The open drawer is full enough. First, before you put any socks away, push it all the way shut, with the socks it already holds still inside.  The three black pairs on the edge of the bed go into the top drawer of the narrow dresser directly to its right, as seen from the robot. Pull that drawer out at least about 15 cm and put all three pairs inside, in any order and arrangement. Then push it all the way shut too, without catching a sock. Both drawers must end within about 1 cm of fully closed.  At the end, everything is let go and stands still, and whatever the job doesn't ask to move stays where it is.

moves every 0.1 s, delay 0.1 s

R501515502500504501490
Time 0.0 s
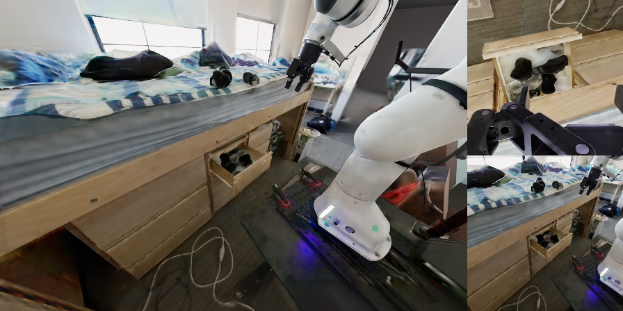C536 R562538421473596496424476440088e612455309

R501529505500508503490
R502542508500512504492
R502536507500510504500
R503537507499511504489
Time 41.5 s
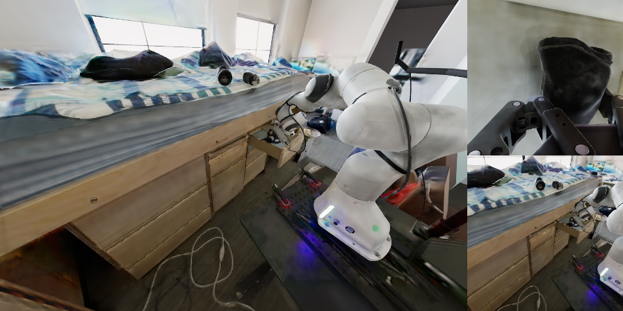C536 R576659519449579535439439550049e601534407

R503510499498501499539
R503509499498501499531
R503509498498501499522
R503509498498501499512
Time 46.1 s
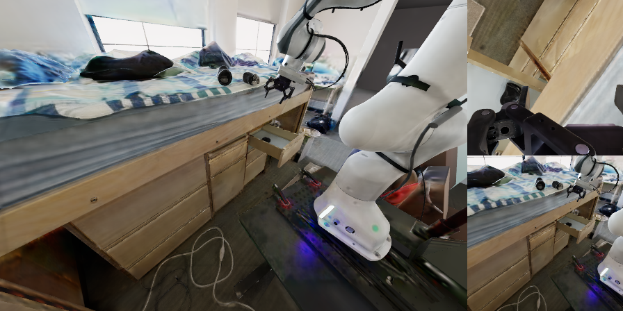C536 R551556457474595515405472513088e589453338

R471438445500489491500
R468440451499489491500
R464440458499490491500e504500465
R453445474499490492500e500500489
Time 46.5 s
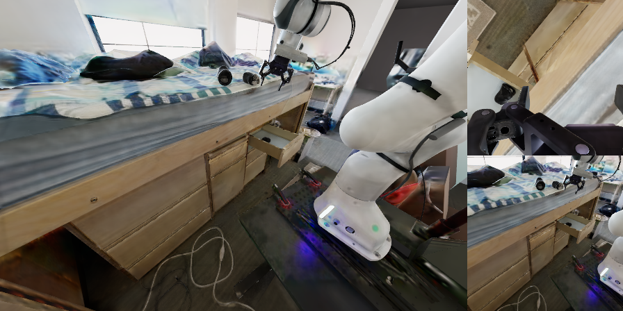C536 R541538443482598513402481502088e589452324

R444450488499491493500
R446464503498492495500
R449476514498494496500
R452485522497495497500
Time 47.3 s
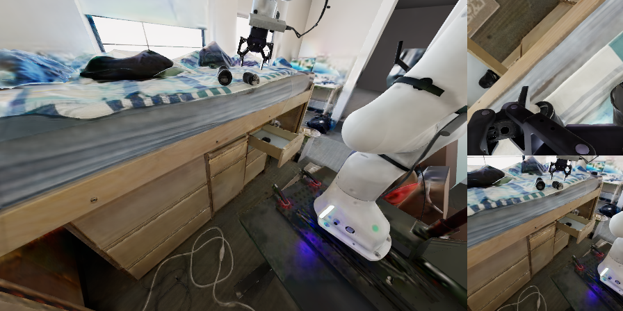C536 R516521447489599513401490493088e585453334

R462493519497497499500
R461492520497497499500
R459492521497497498500
R456491522497496498500
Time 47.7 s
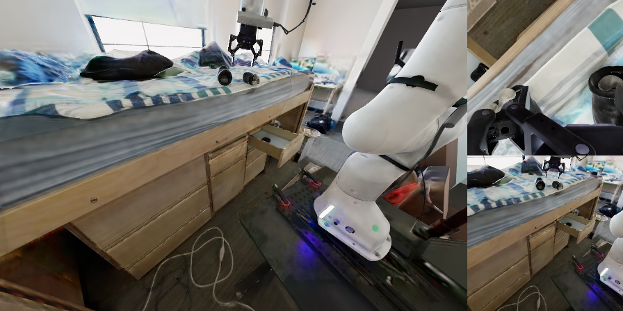C536 R507519453491599513401492491088e581455345

R461492518497496499500
R464494517497497500500
R469494516497497500500
R472494513497497499500
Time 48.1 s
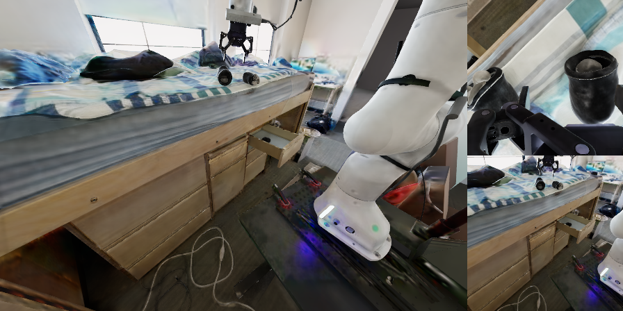C536 R497517459492599512401493489088e577459355

R474495510497497499500
R476495508497498500500
R479496506497498500500
R482496505497498500500
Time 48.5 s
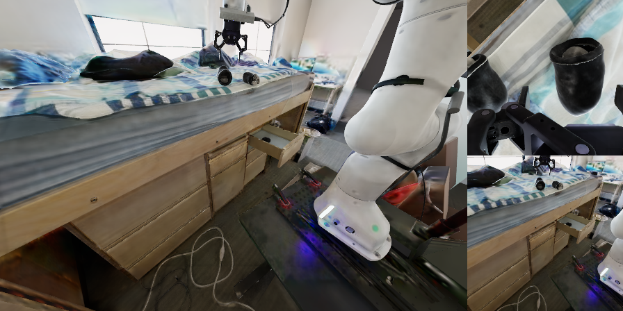C536 R492516462492599512401494489088e574463362

R484497503498498500500
R485497502498498500500
R485497501498498500500
R487497500498498500500
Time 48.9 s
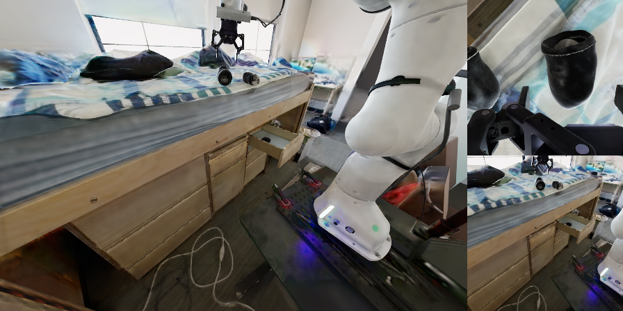C536 R490515464493599512401494488088e571465365

R489498499498498500500
R492499497498498500500
R493500496498498500500
R494500495498498500500
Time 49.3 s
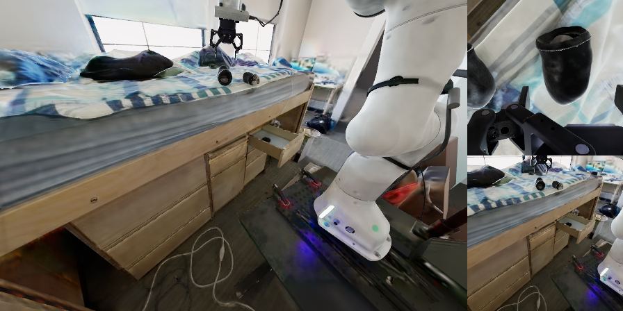C536 R488515465492599512401494488088e570466367

R495499495498498500500
R495499496498498500500
R496500498
R498500499
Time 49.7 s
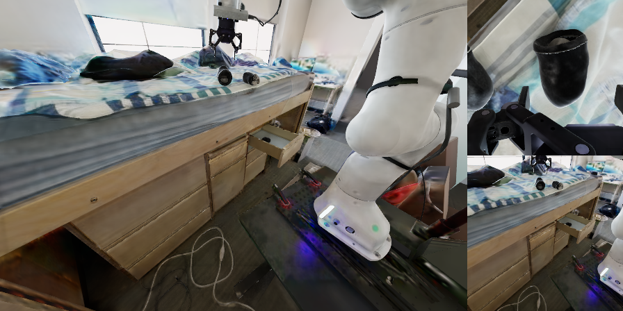C536 R487515464493599510401494488088e570467367

hold
hold
hold
hold
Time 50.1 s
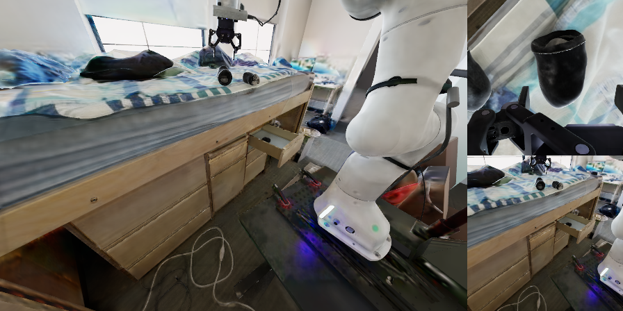C536 R487515464493599510401494487088e569468368

hold
R499510501500493499500
R498521502501488499500
R497530503501487499500
R497536505501489499500
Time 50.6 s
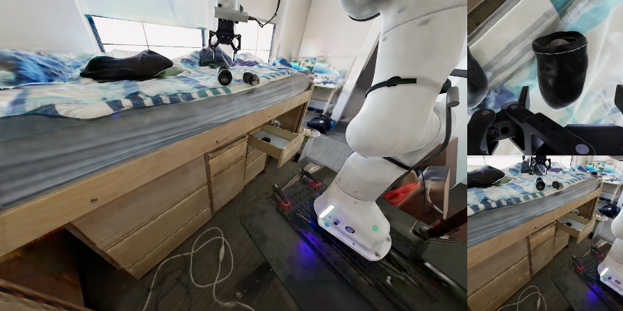C536 R486518464493599509402495478088e569468369

R498536505501493500500
R499534505502497500500
R500530505
R501526504
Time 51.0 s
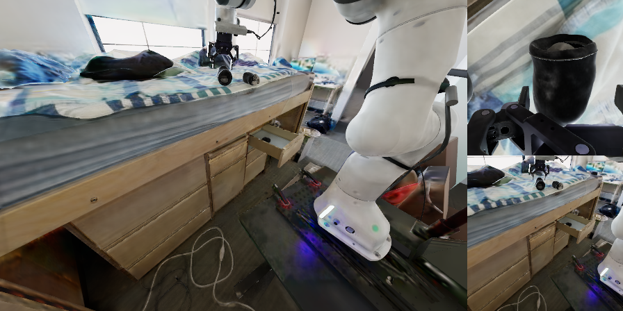C536 R484528465493599507404495473088e569469370

R503518503
R504512503
R504507503503500501460
R504506503503500501460
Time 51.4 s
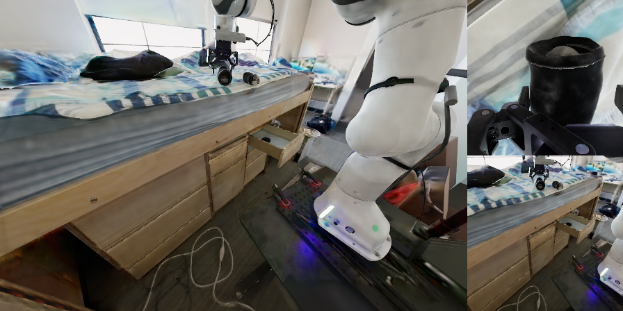C536 R484533466493599507404495473086e569470371

R504505502502500500460
R505504501502500500460
R504503501502500500460
R504503501502500500460
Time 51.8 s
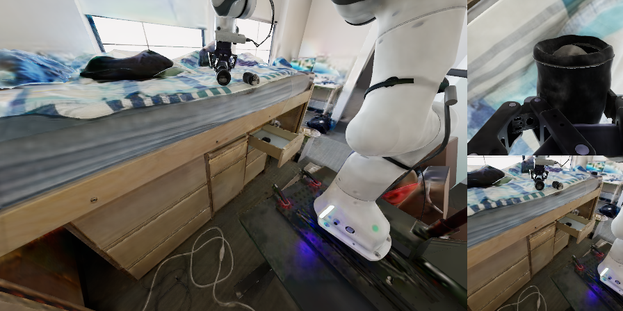C536 R484533466493599507404495473050e569469371

R505493500502500500460
R505484500502500500460
R506467499502500500460
R506453498
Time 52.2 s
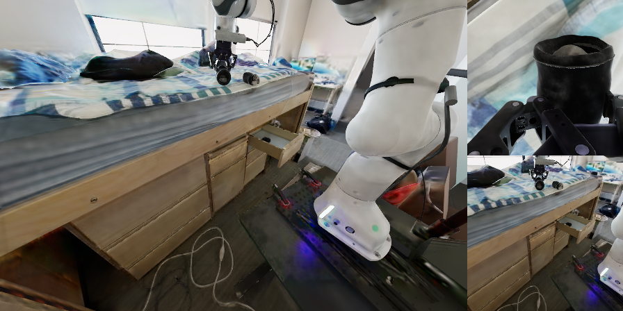C536 R484531466492599508404495473050e569469370

R506459497
R505472497
R503487497
R502496498
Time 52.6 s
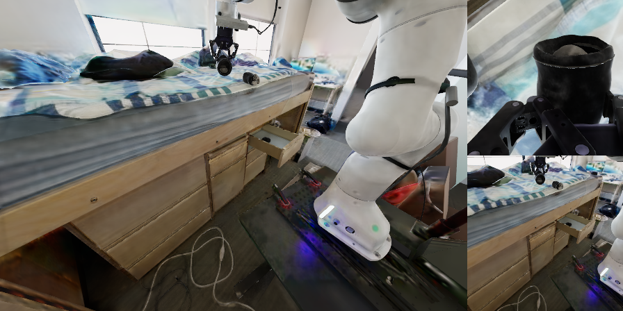C536 R485521466492599509404495473050e569469369

R502499498
R502499499
R502498499
R501498499
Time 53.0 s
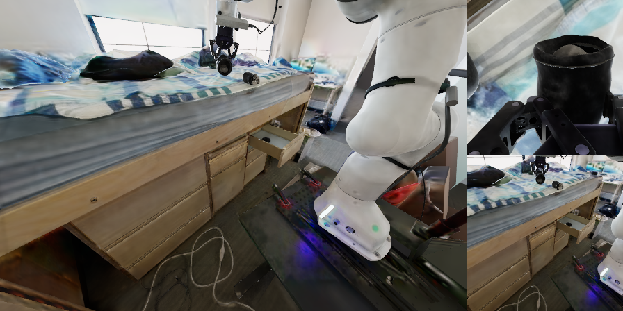C536 R485521466492599509404495473050e569469369

R501498500
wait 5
R514501493500502501490
R528501487501503501490
R540502481501504502490
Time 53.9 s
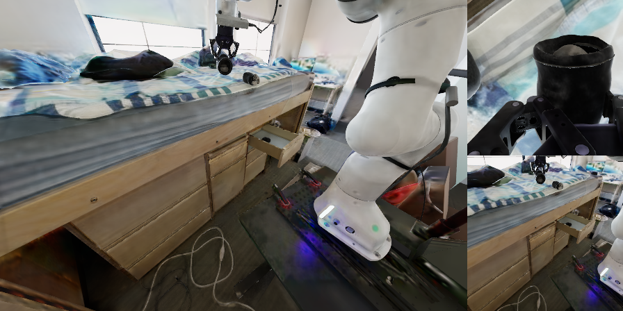C536 R487521465493599509404496473050e570467367

R537503480501503502490
R541504477501503503490
R543506475501504503490
R546508473502504504490
